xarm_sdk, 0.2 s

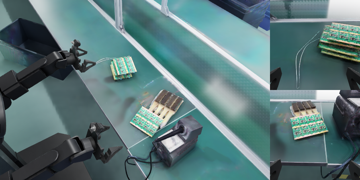R 319 -238 90, 93 0 -38, 1 -100 0, 99. L 433 229 99, 93 2 -38, 1 -100 -2, 99. Camera 164 -636 863, 35 55 -76, 85 -53 0
right.set_servo_cartesian([318.6, -238.2, 90.1, 179.8, -67.7, 0.5])
right.set_gripper_position(844)
left.set_servo_cartesian([432.8, 229.3, 98.6, -176.8, -67.9, -2.2])
left.set_gripper_position(842)

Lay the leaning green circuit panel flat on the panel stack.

right.set_servo_cartesian([311.4, -245.2, 108.8, 178.2, -68.8, 1.9])
left.set_servo_cartesian([432.3, 223.4, 106.0, -177.8, -68.7, -1.1])
